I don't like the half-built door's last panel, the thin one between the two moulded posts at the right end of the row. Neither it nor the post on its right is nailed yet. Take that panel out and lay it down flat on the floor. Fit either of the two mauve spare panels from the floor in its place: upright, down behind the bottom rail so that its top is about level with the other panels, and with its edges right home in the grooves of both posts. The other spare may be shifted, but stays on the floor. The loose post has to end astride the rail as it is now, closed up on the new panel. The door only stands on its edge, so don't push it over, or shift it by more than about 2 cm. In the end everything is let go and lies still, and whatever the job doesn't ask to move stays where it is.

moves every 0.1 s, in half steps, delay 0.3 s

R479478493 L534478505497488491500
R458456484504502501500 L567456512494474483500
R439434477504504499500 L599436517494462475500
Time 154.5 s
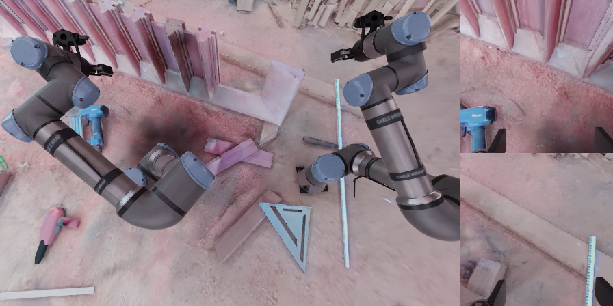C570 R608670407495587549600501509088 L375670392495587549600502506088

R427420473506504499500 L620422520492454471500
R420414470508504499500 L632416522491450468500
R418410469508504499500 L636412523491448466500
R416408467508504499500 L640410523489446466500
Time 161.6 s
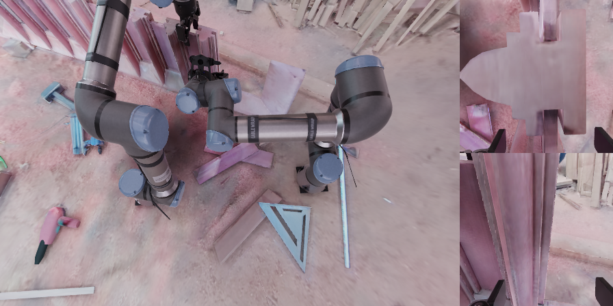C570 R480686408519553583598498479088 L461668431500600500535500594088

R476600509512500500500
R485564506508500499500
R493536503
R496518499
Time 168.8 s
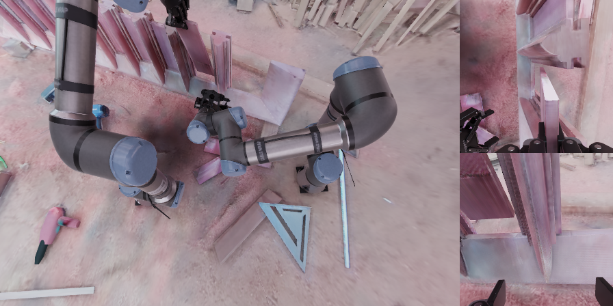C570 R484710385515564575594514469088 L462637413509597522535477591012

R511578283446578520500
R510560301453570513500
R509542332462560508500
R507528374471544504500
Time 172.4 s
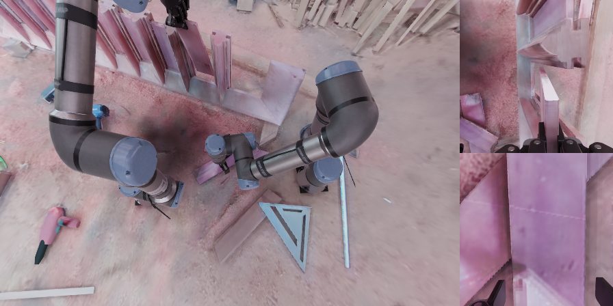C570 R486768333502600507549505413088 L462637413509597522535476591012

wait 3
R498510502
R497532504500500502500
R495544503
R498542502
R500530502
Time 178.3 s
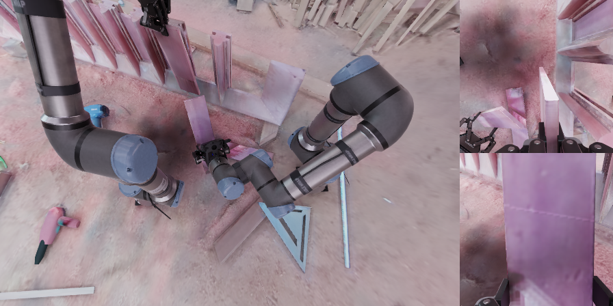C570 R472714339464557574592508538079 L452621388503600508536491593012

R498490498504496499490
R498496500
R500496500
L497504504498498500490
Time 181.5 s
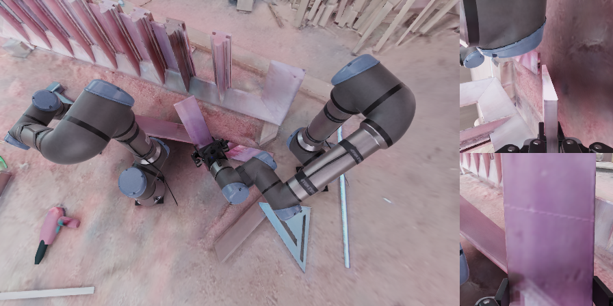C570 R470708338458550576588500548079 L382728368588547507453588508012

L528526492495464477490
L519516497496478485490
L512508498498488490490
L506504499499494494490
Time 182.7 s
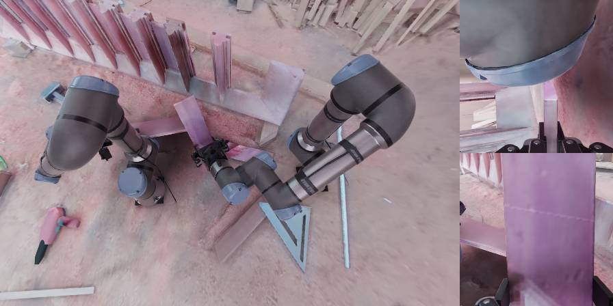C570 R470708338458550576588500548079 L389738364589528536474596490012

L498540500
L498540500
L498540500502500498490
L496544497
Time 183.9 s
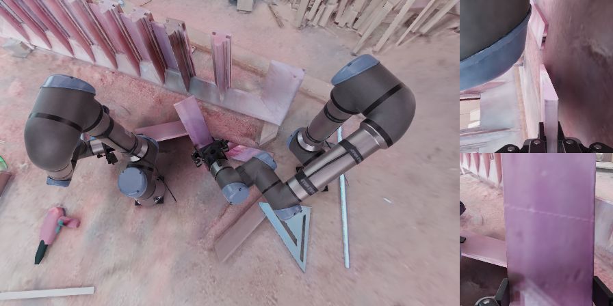C570 R470708338458550576588500548079 L388752363589527537475596490012

L500540500484502538518
L500542500484502542513
L500544500481500546506
L500534500486500536500
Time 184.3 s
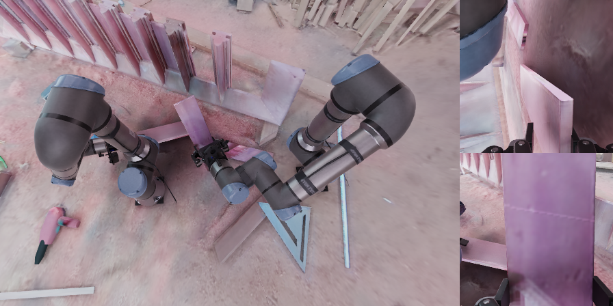C570 R470708338458550576588500548079 L388758364585541535462591485039

L488526496487500532487
L477516490490500527487
L466510487490500525487
L458506484490500525490
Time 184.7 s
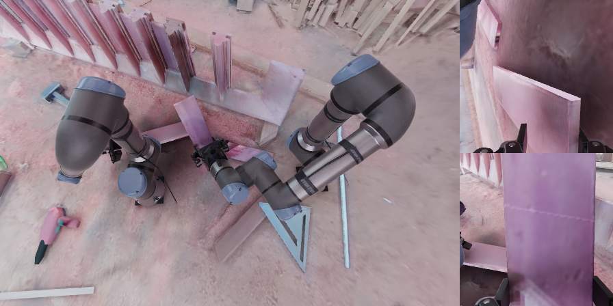C570 R470708338458550576588500548079 L389763364576556531448583478049

L454504481490500525494
L456460481490500523500
L456416483490500523500
L460376484493502521500
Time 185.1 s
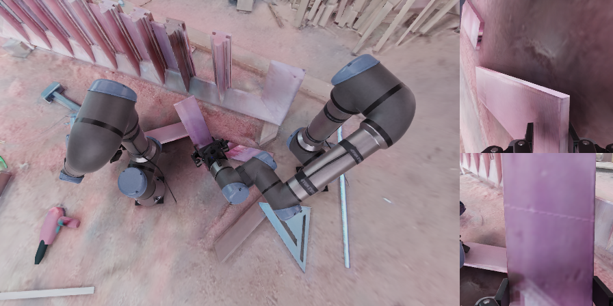C570 R470708338458550576588500548079 L385764362570565529440576475035

L464348486493502521500
L475374490494502515500
L485410494496500512500
L493446495497500508500
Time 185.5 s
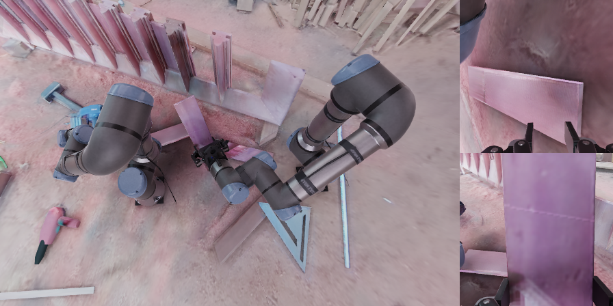C570 R470708338458550576588500548079 L380757360564572526433569472035

L496472497
L498486498
L498494500
hold
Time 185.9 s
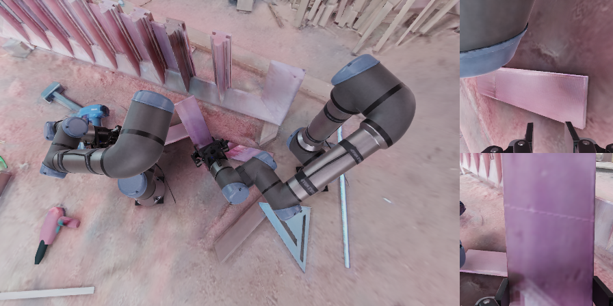C570 R470708338458550576588500548079 L378745359560576525430565471035

hold
hold
hold
L500498502500502500500
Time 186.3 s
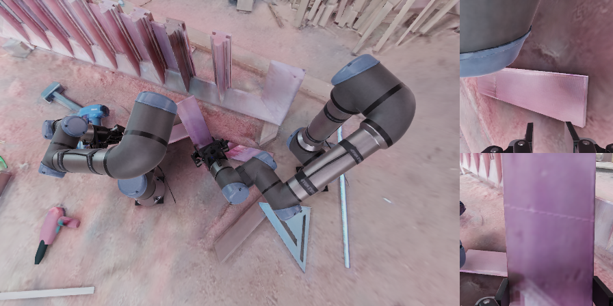C570 R470708338458550576588500548079 L378743359559577524429564471035

L503488507500506500500
L508472513500514500500
L517454523500524502500
L525432532500534502500
L538412542497544504500
L553394553497554506500
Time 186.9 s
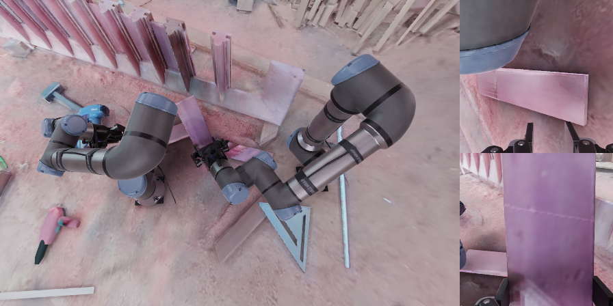C570 R470708338458550576588500548079 L378742360559577523428564473035

L568376561499562506500
L587360566499568508500
L609348567499574508500
L632338565501578508500
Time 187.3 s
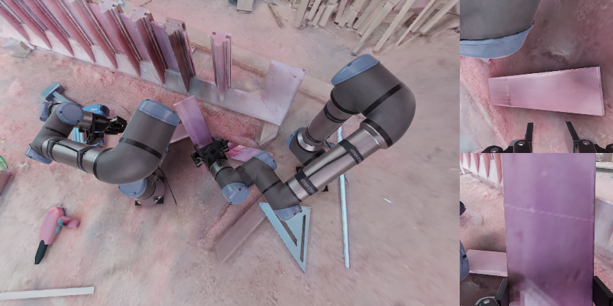C570 R470708338458550576588500548079 L382732365561578512423562485035

L653330558501582508500
L671326544503584509500
L688324529503586509500
L648366514503564507500
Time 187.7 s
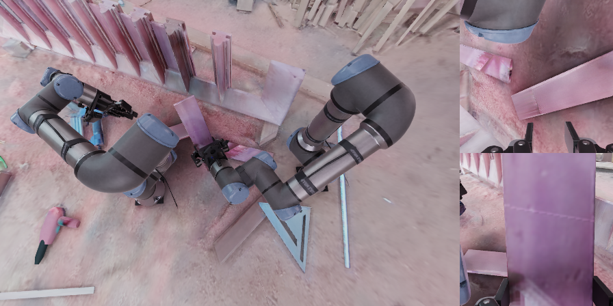C570 R470708338458550576588500548079 L393715373559580494420559509035

L656368499503564507500
L661370482503564507500
L673362466505568507500
L680360448505570507500
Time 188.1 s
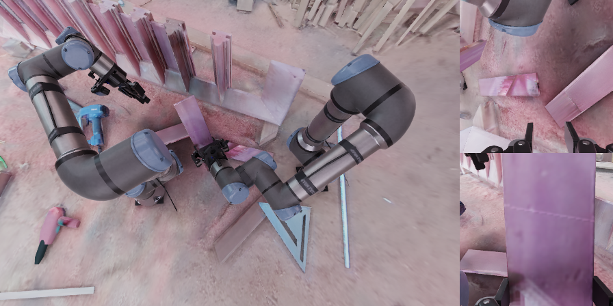C570 R470708338458550576588500548079 L411696377552582477425557533035

L674364433505568507500
L661374423505564505500
L642388418505558505500
L619406421504550503500
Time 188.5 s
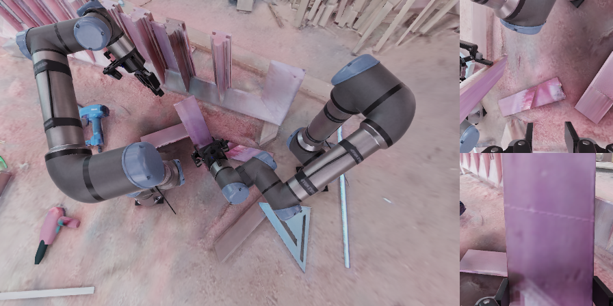C570 R470708338458550576588500548079 L433679375540585465437553556035

L593426431504540503500
L567448447502528502500
L542468466502518500500
L523482479500510500500
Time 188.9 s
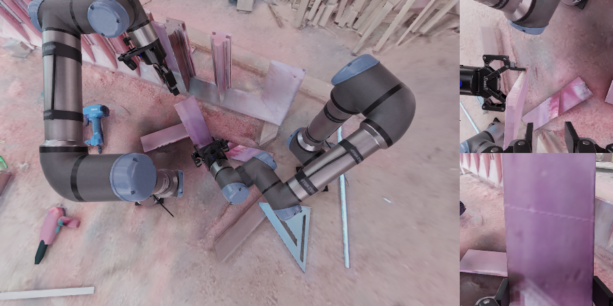C570 R470708338458550576588500548079 L449666367530586459450551570035

L512490490
L505496495
hold
hold
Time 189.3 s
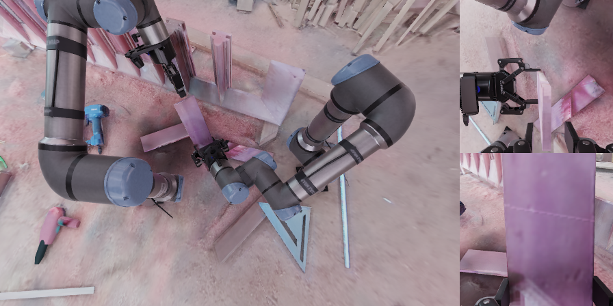C570 R470708338458550576588500548079 L457660361525587457458550576035

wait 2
L506524489
L511568467
L515590454
L513580457
L509558469
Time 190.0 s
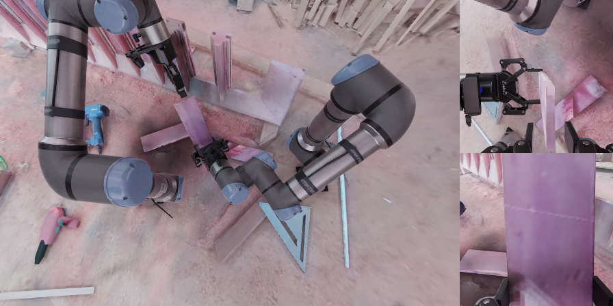C570 R470708338458550576588500548079 L458659360524587456459550576035

L505534481
L502518490
L501508496
hold
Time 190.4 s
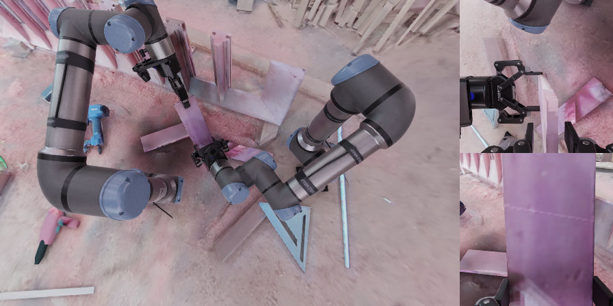C570 R470708338458550576588500548079 L459668355524586456459550576035

hold
hold
L500498502500500500465
L500498502500500500465
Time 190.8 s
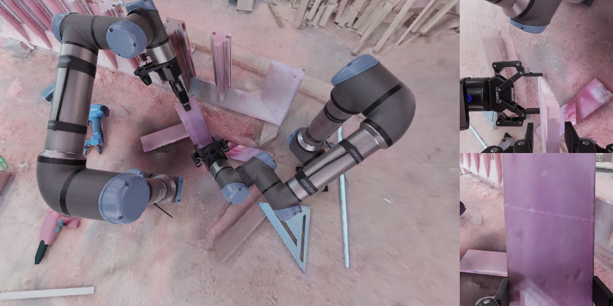C570 R470708338458550576588500548079 L459671354524587456459550576035

L500498502500500500465
hold
L500498500500500500474
L500500500500500500488
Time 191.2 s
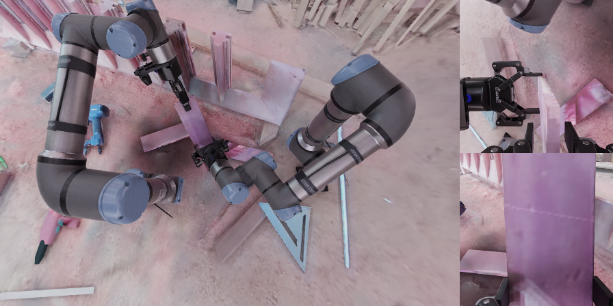C570 R470708338458550576588500548079 L459671354524587456459550576031

L500500500500500500488
L500500500500500500488
R500502500500500500514
R500502500500500500509
R500502500500500500509
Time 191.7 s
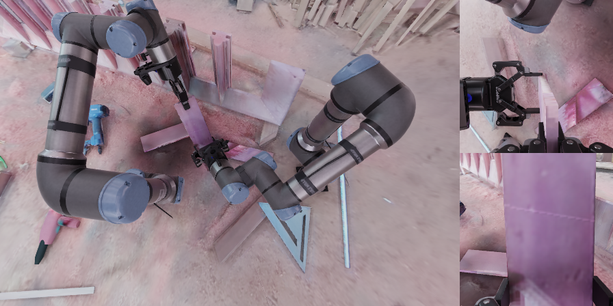C570 R470708338458550576588500548079 L459671354524587456459550576012

R500502500500500500509
R514468474500500500508
R528436446
R528436448
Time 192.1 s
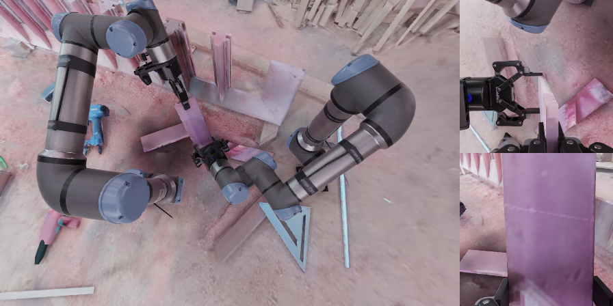C570 R470708338458550576588500548084 L459671354524587456459550576012

R523446457
R514466474
R508482487
R503490492
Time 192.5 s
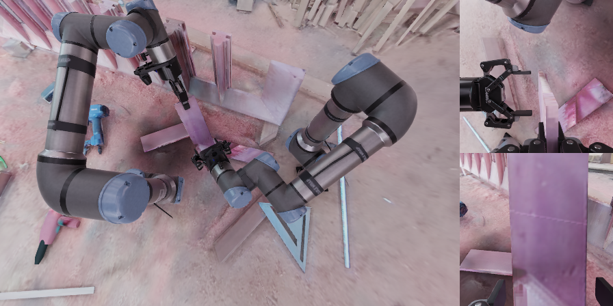C570 R472704334459550576588500548088 L459671354524587456459550576012

R503494496
R500496498
hold
hold
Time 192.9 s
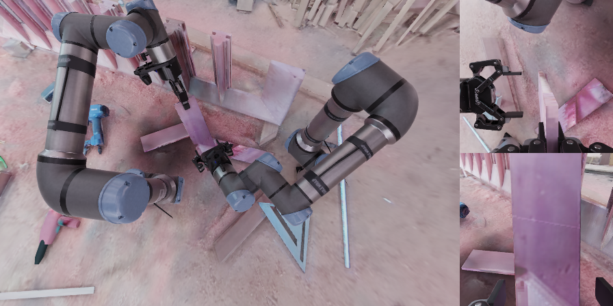C570 R474701331459550576588500548088 L459671354524587456459550576012

hold
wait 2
L499496506504504499490
L494486523514514498490
L491468549531528495490
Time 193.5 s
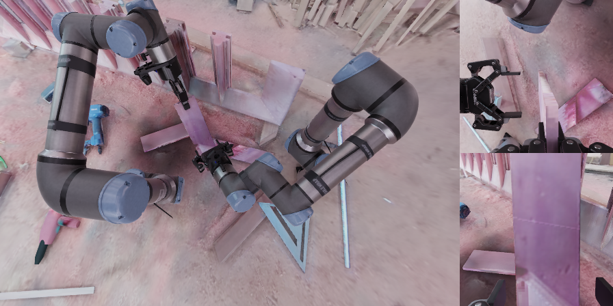C570 R474700331458550576588500548088 L459671354524587456459550576012

L486444579552546494490
L482418606568564494490
L478390628581578496490
L477364640589586501490
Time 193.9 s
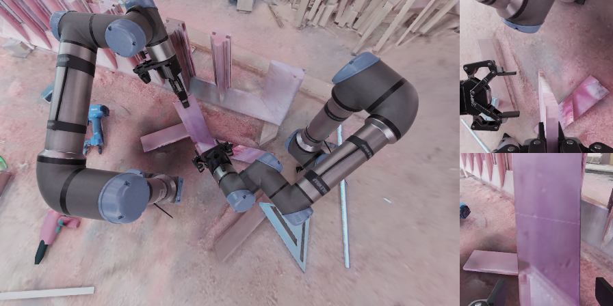C570 R474700331458550576588501548088 L459669357523589460463546581012

L476344642592590506490
L478334634589586512490
L480334620583578515490
L483350599570566517490
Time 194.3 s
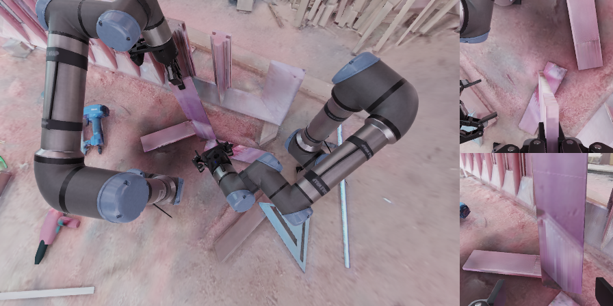C570 R474700331458550576588500548088 L456658371517597483491518598012

L487382571554550514490
L491420545535532511490
L496452526521518507490
L498474514512510504490
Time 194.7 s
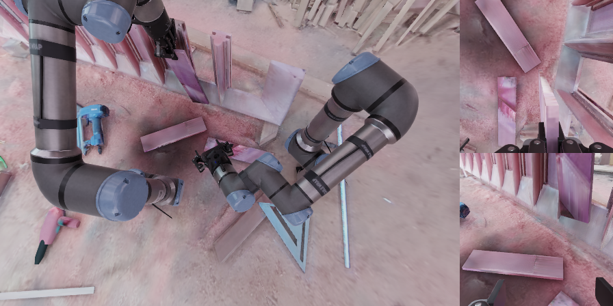C570 R474700331458550576588500548088 L454639386511598513523484596012

L499486508506504501490
L499492504
L500496502
hold
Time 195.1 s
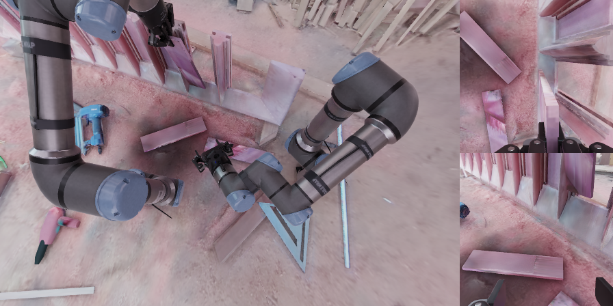C570 R474700331458550576588500548088 L453632390509597523534475591012

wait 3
L518514551
L551548643
L568570690
L561564669
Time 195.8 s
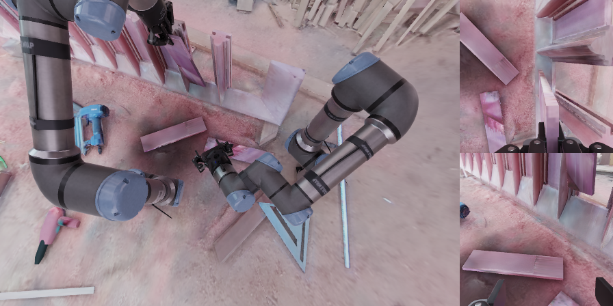C570 R474700331458550576588500548088 L453631390510596525534473590012

L544550622
L528532569
L515518535
L508510515
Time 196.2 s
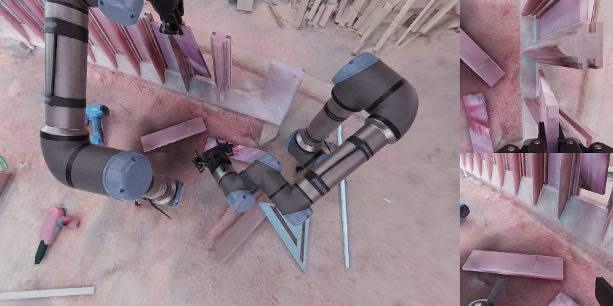C570 R474700331458550576588500548088 L459636408510596525534473590012

L503504507
hold
L499498496
L497498493
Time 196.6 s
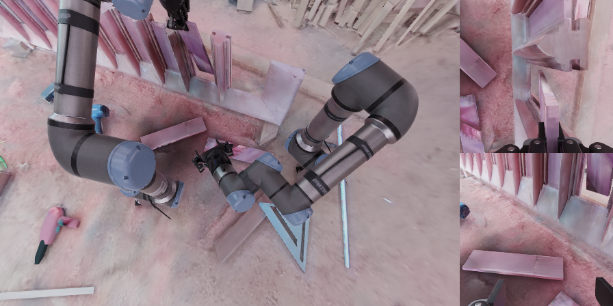C570 R474700331458550576588500548088 L462640415510596525534474590012

L497498493
L497498493
L499498496
hold
hold
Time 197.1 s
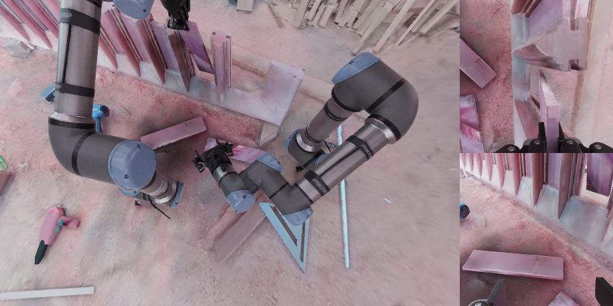C570 R474700331458550576588500548088 L462640415510596524534474590012

hold
L507530521491500505490
L525598562474500514490
L544668598458500526490
L551686603453500529490
L542654581462500525490
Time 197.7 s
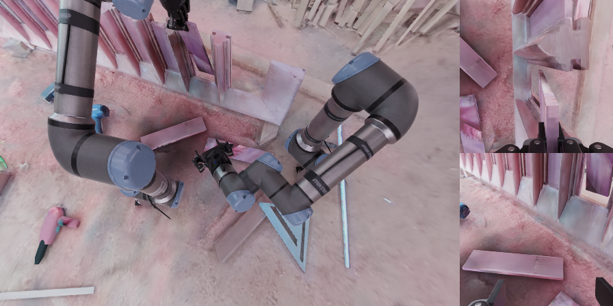C570 R474700331458550576588500548088 L462640415509597523534475590012

L528604553475500516490
L518560529486500510490
L510530514493500505490
L505514507
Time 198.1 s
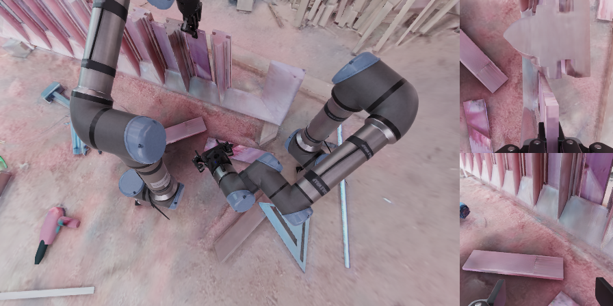C570 R474700331458550576588500548088 L467659426499600507536494593012

L504506503
L502504502
hold
hold
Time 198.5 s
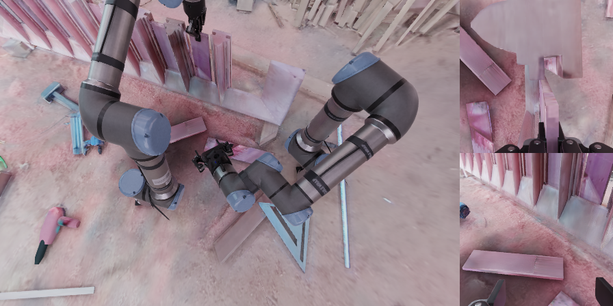C570 R474700331458550576588500548088 L468665428496600502536499593012

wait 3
L498498498
L496498497498500500490
L494498497496500501490
L494498497
L492498501
L491502503
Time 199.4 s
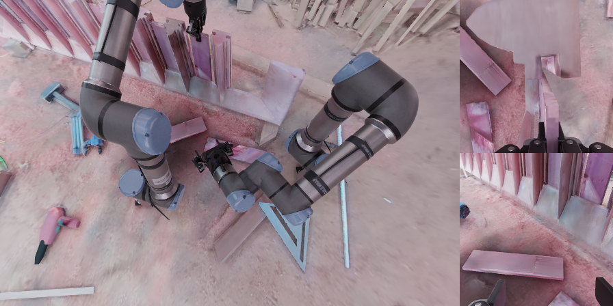C570 R474700331458550576588500548088 L468665428496600502536500593012

L491502503
L491502505
L491502505
L491502505
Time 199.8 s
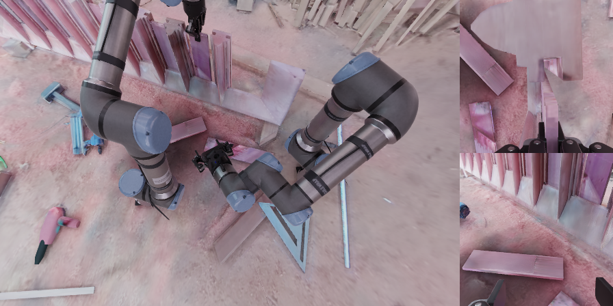C570 R474700331458550576588500548088 L468665428496600501536501593012

L491502503
L491502503
L491502503
L491502503
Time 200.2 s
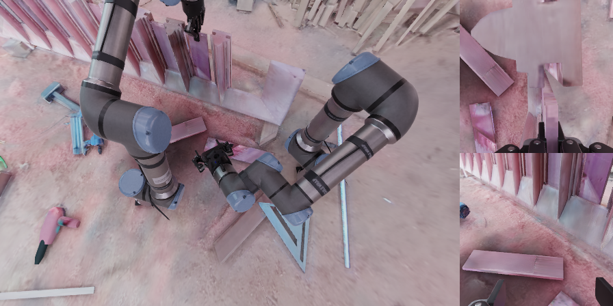C570 R474700331458550576588500548088 L467665429495600501536501593012

L491500503
L491500503
L491500505
L491500505
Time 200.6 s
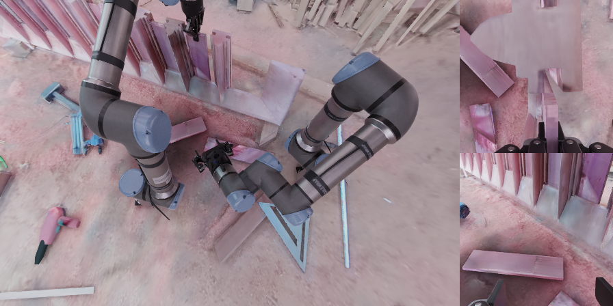C570 R474700331458550576588500548088 L466665429495600500536501593012

L491500503
L491500503500500498490
L491500503
L491500503499500496490
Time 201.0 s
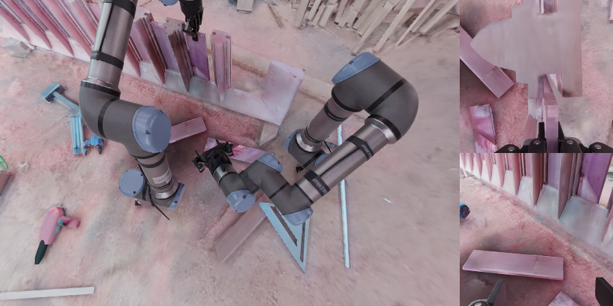C570 R474700331458550576588500548088 L465665429495600500536501593012

L491500503
L491500503
L491500503499500496490
L491502503
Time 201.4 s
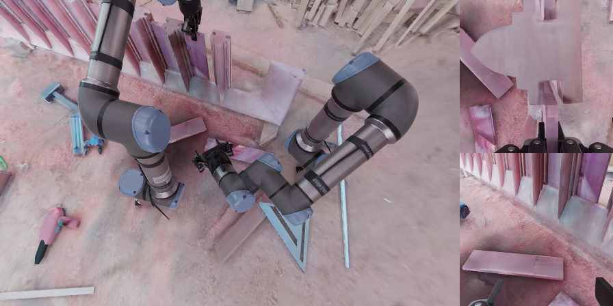C570 R474700331458550576588500548088 L464665430496600500536501593012

L493502503
L493502503499500496490
L493502503
L493502503
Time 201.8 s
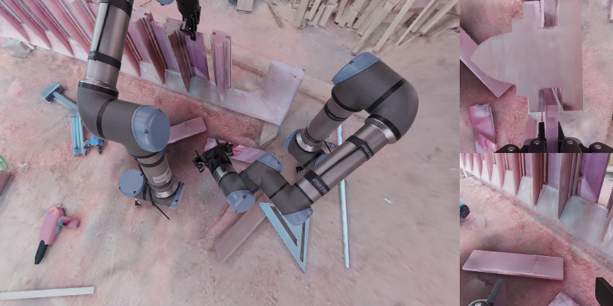C570 R474700331458550576588500548088 L463665430498600500536501593012

L493502503497500495490
L493502503
L491502503
L491502503497500495490
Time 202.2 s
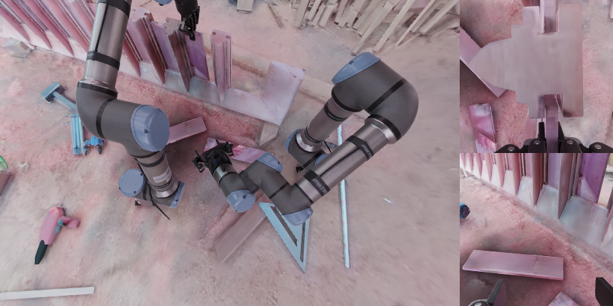C570 R474700331458550576588500548088 L462665430499600499536501593012

L493502503
L496504501
L498506502
L498506500
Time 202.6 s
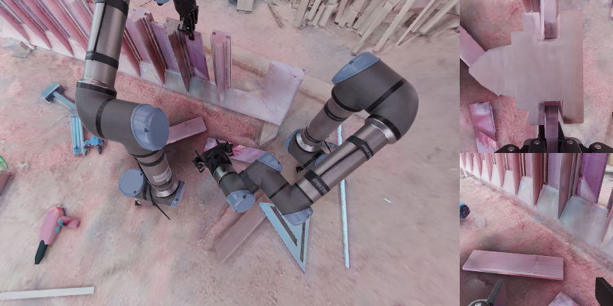C570 R474700331458550576588500548088 L461665431501600499536501593012

L498508500
L498508500
L498508500
L498508500
